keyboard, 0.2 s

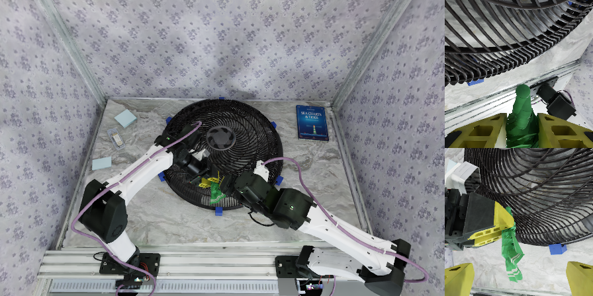R 57 731 288, -41 74 54, 79 58 -19, 71. L -14 805 342, 66 72 -22, 75 -61 25, 20. Camera 968, 2 86 51, 100 -2 0

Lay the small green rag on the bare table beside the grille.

R> a18 f22 w3 L> d1 x20
